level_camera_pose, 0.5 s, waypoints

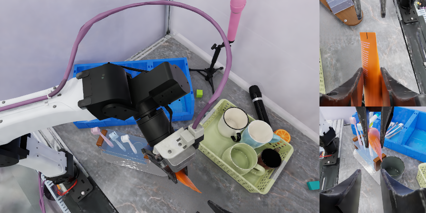R 90 427 4, -62 4 79, 79 7 61, 26. L 44 447 71, 50 42 -76, -83 -2 -56, 20. Camera 767, 0 89 46, 100 0 0
R522607251438504579579507561026 L511612268550542424417498444020

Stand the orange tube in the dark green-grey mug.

R522607251438504579579507561028 L511612268550541424417498445000
